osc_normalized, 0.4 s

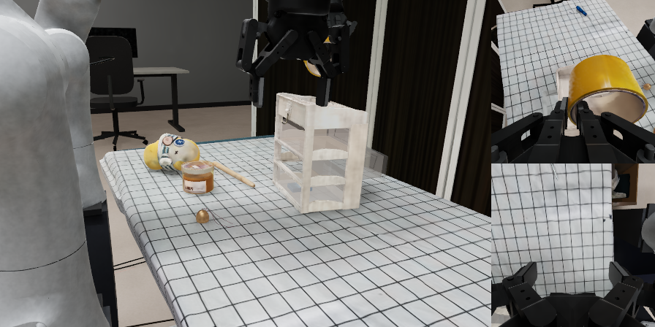R 321 -243 298, -4 2 -100, -100 0 4, 85. L 625 154 356, -14 -63 -76, -97 23 -1, 9. Camera 93 -716 372, 32 90 -29, 94 -33 1

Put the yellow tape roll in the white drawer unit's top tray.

[0.000, 0.000, 0.000, 0.000, 0.000, 0.000, -1.00, -0.060, -0.264, -0.052, -0.311, -0.202, 0.077, 1.00]
